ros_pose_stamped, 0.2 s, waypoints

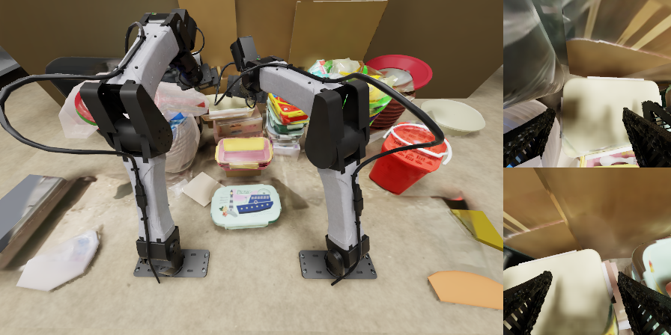R 537 33 220, 78 14 -61, 1 -98 -22, 93. L 513 181 238, 51 -8 -86, 18 -96 20, 93. Camera -86 1 553, 62 1 -78, 1 -100 -1
right_pose: {position: {x: 0.5371, y: 0.0333, z: 0.2200}, orientation: {x: -0.897, y: 0.045, z: -0.427, w: 0.101}}
right_gripper: {position: 0.0929}
left_pose: {position: {x: 0.5135, y: 0.1806, z: 0.2380}, orientation: {x: 0.957, y: 0.115, z: 0.256, w: 0.074}}
left_gripper: {position: 0.0928}

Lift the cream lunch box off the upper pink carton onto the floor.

right_pose: {position: {x: 0.5371, y: 0.0353, z: 0.2080}, orientation: {x: -0.904, y: 0.047, z: -0.413, w: 0.101}}
right_gripper: {position: 0.0937}
left_pose: {position: {x: 0.5234, y: 0.1847, z: 0.2140}, orientation: {x: 0.960, y: 0.117, z: 0.244, w: 0.072}}
left_gripper: {position: 0.0936}
